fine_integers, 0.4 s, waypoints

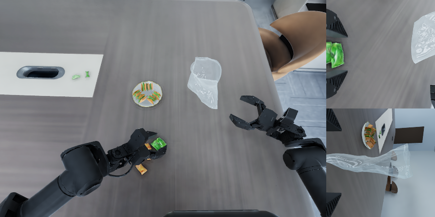R 489 -268 95, 60 79 -16, 80 -60 0, 108. L 338 66 42, 43 -56 -71, -80 -60 -1, 64. Camera 161 54 756, 43 -1 -90, -2 -100 0
48902,-26756,9472,-18179,-9009,-15507,10772,33838,6616,4213,23535,-11764,9776,6442

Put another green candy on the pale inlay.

48910,-26755,9460,-18182,-9003,-15500,10780,34307,5839,1775,23533,-11756,9718,2404
